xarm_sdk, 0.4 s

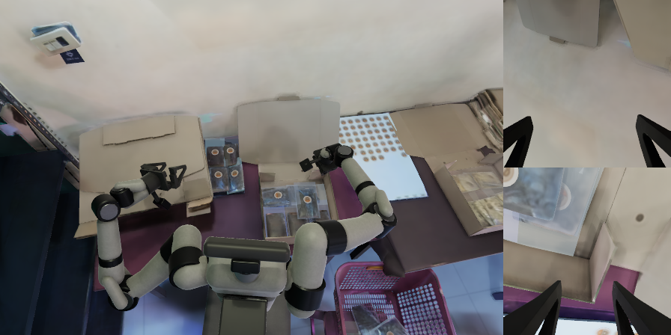R 512 -280 129, 3 0 -100, 92 40 3, 43. L 324 270 397, 81 -44 -39, 29 88 -38, 89. Camera -181 -17 1263, 51 3 -86, 7 -100 1
right.set_servo_cartesian([512.0, -280.4, 128.6, 178.4, 0.7, 113.7])
right.set_gripper_position(409)
left.set_servo_cartesian([323.8, 270.3, 397.4, -135.1, 57.0, -158.3])
left.set_gripper_position(841)

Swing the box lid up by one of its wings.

right.set_servo_cartesian([499.9, -289.9, 126.2, 178.2, 2.5, 123.2])
right.set_gripper_position(415)
left.set_servo_cartesian([343.7, 275.6, 395.1, -119.0, 57.6, -149.3])
left.set_gripper_position(847)
